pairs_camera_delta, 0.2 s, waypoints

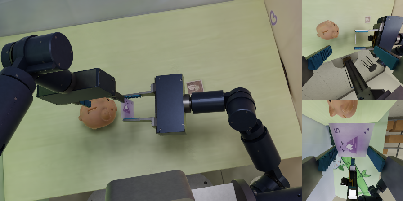R -65 22 988, -97 8 21, 2 96 -27, 61. L -121 1 908, 39 25 89, 92 -14 -37, 92. Camera 1178, 0 -28 -96

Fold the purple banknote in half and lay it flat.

R: position x=-2 y=+3 z=-1 rotation rx=-0.1 ry=-0.1 rz=-0.4 grip=-6 | L: position x=-30 y=-10 z=-38 rotation rx=+0.4 ry=-5.6 rz=+2.3 grip=+1
